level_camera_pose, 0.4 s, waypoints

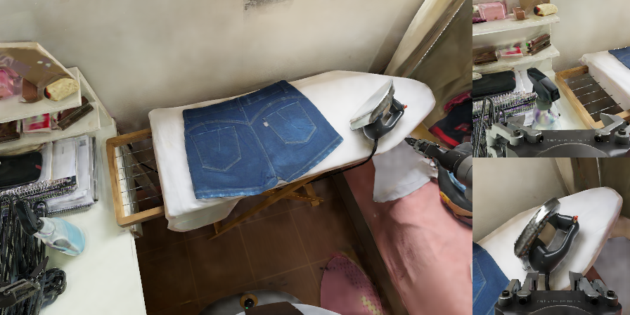R 480 755 403, -14 69 71, 90 38 -19, 42. L -460 713 105, 7 55 83, 100 0 -9, 103. Camera 891, 0 90 43, 100 0 0
R620689351486569571590538481042 L385678276507555583600500491103

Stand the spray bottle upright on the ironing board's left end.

R621692355489570570587541473042 L384680276506555584600500493103
